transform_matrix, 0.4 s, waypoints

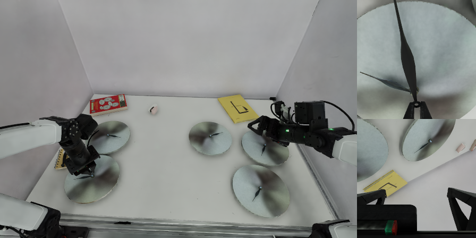R 343 -276 184, 65 45 -61, -9 85 52, 96. L 211 354 64, 3 -1 -100, 71 -71 2, 9. Camera -148 9 691, 73 3 -69, 5 -100 1
right matrix: -0.750 -0.091 0.655 0.343 0.286 0.848 0.446 -0.276 -0.596 0.522 -0.610 0.184; gripper: 0.096
left matrix: 0.706 0.708 0.025 0.211 0.708 -0.706 -0.008 0.354 0.012 0.024 -1.000 0.064; gripper: 0.009

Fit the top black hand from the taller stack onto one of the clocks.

left matrix: 0.732 0.681 0.031 0.208 0.681 -0.732 -0.009 0.352 0.017 0.028 -0.999 0.065; gripper: 0.000
